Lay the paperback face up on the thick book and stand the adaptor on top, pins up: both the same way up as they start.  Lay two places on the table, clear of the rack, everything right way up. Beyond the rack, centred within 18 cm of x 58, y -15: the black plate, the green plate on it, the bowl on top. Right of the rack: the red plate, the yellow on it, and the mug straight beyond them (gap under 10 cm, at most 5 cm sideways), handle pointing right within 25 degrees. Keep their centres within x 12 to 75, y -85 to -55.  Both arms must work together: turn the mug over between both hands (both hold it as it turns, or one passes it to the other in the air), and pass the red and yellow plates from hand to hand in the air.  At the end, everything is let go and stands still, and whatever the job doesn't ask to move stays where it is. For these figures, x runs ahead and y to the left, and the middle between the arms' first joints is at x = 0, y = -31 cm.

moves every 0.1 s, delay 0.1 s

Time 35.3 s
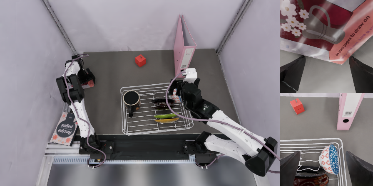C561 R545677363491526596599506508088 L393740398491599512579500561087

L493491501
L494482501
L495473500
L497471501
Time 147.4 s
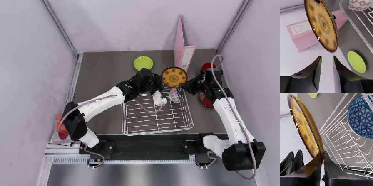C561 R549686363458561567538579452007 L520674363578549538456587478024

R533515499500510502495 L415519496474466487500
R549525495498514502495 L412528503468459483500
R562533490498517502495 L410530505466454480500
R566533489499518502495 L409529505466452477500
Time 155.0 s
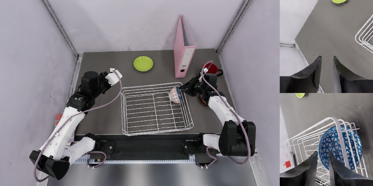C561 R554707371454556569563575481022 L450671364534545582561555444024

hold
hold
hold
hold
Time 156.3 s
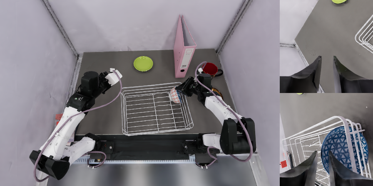C561 R548709372454556569566573484022 L450671364534545582561555444024

R492509508500504501500
R493507508501504501500
R496503507501503502500
R499501506501503502500
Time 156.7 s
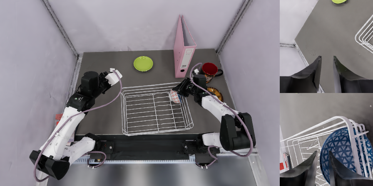C561 R545713373455557569567573483022 L450671364534545582561555444024

R501499505500503502500
R501498504
R501499503
R501499502
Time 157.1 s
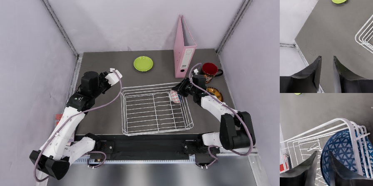C561 R544713374455556570566573484022 L450671364534545582561555444024

R501499502
R501498502
R501498502
R501498502
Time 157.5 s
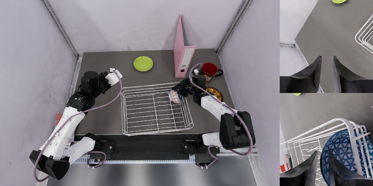C561 R544713374456556570565574482022 L450671364534545582561555444024

R501498501
R500498501
R500498501
R500498501
R500498501501500500478
R500498501501500500478
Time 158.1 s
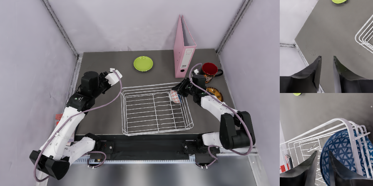C561 R544714374456556570565574481019 L450671364534545582561555444024

R500498501501500500486
R501499501501499499494
R500496501500499502494
R500494500500499504494
R500490500499499508494
R501486501499499512494
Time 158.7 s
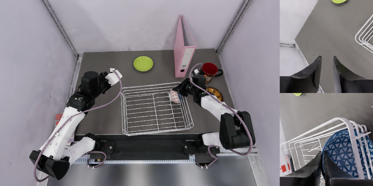C561 R544713374455556570564575481007 L450671364534545582561555444024

R502482501499499515494
R502479501499499518494
R500466501500498516494
R499453500501497514494
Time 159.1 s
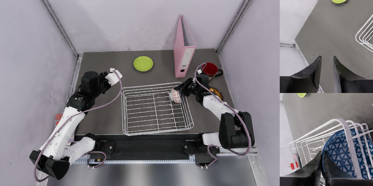C561 R547711374451553569555580477007 L450671364534545582561555444024

R497439500502497510494
R497428500504497507494
R490424504507494500494
R483428507509491495494
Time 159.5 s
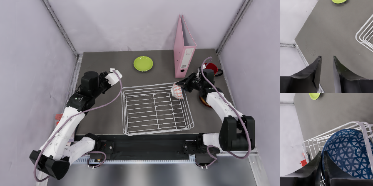C561 R547698377448549570550584479007 L450671364534545582561555444024

R464449522514482483494
R448470536520476472494
R438499549524472466494
R439516554526471463494
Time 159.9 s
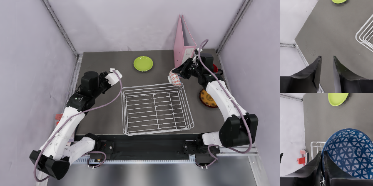C561 R536679386443545569563577502007 L450671364534545582561555444024

R446524556530471464494
R448521560534471466494
R448520560536470469494
R446519561537469472494
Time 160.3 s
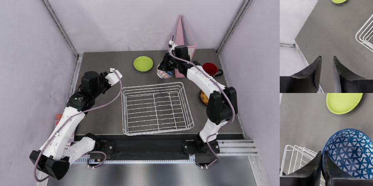C561 R518692402440553560579549535007 L450671364534546582561555444024

R444518561538469474494
R443518561539469475494
R443516559540470476494
R443514557540471477494
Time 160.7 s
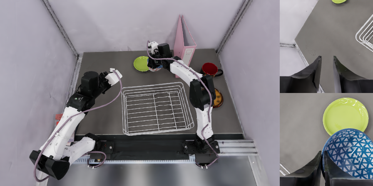C561 R501705420437554555572516567007 L450671364534546582561555444024

R453514546535476482494
R464514536530480486494
R480509521521487491494
R488499516517492496494
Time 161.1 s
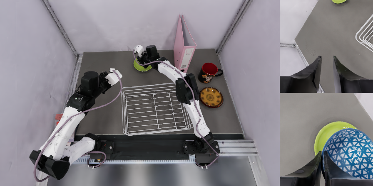C561 R487718431434553553554486583007 L450671364534546582561555444024

R491485512514495500494
R491474511513497502494
R491474509512497503494
R492476508510498502494
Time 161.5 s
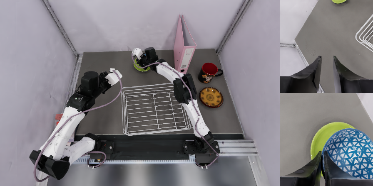C561 R487722433434553553550479584007 L450671364534546582561555444024

R492477507509498503494
R492478506508498503494
R493479505508498503494
R494481503506498502494
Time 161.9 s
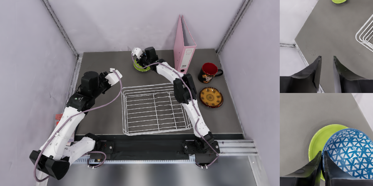C561 R486721434433551554550476583007 L450671364534546582561555444024

R495484502504498502494
R497488500
R499489500
R499490500
